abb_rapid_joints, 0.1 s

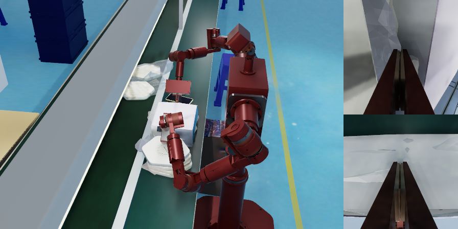R joints -42 29 38 -108 98 74 128, 352 -298 91, 1 55 -83, -100 0 -1, 0. L joints 40 93 -34 -94 -58 78 -74, 357 -27 98, 0 -70 -72, -1 -72 70, 0. Camera 122 1552 1300, 11 -82 -56, -99 -14 0
T_ROB_R: MoveAbsJ [-41.8,29.2,38.0,-108.5,97.7,74.1,128.0], vmax, fine, tool0;
T_ROB_R: g_MoveTo 0.0;
T_ROB_L: MoveAbsJ [39.8,93.2,-33.6,-94.0,-58.0,77.5,-74.1], vmax, fine, tool0;
T_ROB_L: g_MoveTo 0.0;

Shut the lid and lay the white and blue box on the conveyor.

T_ROB_R: MoveAbsJ [-41.6,28.9,38.5,-108.5,99.0,74.0,127.4], vmax, fine, tool0;
T_ROB_L: MoveAbsJ [39.4,93.7,-34.2,-94.1,-58.2,77.8,-74.6], vmax, fine, tool0;
